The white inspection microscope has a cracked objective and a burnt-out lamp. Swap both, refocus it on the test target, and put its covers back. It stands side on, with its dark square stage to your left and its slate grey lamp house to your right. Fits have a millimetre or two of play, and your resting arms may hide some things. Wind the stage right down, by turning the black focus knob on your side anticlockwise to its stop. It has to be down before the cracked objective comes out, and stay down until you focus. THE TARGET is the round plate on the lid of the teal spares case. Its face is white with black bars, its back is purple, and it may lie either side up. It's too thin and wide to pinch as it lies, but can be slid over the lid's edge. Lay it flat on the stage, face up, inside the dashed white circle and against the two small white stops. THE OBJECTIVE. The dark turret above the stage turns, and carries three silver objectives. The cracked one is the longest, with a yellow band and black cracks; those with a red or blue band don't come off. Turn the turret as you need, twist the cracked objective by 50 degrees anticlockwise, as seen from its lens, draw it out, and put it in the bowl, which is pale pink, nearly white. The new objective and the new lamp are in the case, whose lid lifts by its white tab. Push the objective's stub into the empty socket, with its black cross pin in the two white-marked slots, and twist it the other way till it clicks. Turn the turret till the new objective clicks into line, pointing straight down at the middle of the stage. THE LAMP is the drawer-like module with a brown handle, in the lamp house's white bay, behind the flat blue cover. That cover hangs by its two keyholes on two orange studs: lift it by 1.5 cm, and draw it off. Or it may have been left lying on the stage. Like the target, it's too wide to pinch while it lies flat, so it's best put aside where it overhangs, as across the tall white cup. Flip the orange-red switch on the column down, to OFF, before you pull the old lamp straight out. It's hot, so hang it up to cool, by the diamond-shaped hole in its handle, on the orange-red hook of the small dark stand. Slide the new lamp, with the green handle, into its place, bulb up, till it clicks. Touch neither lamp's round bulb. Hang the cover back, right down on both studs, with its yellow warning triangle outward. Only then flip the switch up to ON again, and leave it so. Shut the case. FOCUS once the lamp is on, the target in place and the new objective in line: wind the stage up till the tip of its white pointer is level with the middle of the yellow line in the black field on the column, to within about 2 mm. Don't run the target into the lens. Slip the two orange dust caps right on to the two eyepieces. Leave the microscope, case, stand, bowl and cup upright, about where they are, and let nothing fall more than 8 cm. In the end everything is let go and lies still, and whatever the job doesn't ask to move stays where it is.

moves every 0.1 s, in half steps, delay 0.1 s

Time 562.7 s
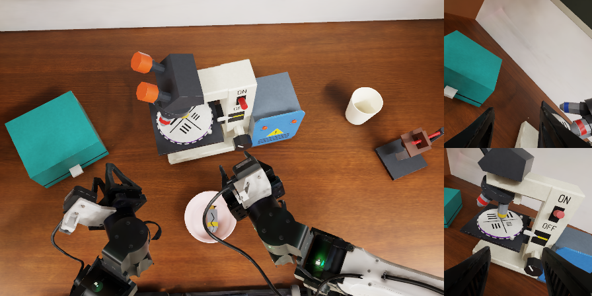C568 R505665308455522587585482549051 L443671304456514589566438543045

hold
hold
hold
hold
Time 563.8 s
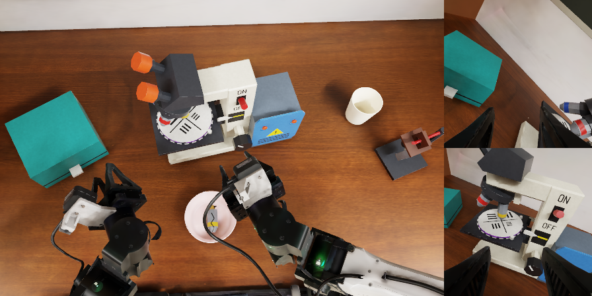C568 R505665308455522587586482549051 L443671304456514589566438543045

done
